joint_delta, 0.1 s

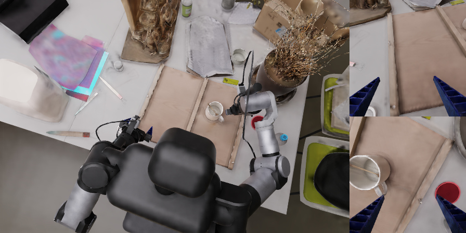R joints -49 -39 26 -83 -50 93 -85, 458 -218 126, 19 10 -98, 46 -89 0, 102. L joints 49 17 -11 -140 9 29 94, 240 228 112, 79 -10 -60, -15 -99 -3, 103. Camera 15 -22 1318, 25 8 -96, 33 -94 0

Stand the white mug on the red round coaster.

R477531524500507511513501
